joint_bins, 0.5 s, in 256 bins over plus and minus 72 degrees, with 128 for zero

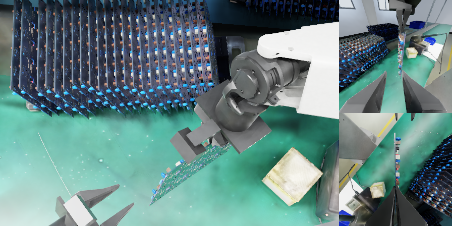R joints -67 -54 84 130 -6 -50 70, 351 -58 245, -11 25 -96, 92 39 0, 2. L joints -38 35 2 -134 15 14 45, 303 114 202, 39 -87 -30, -91 -41 0, 37. Camera 168 64 984, 32 -8 -95, -24 -97 0

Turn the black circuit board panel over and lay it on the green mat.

128 129 129 130 121 121 121 0 129 130 127 128 129 127 131 105
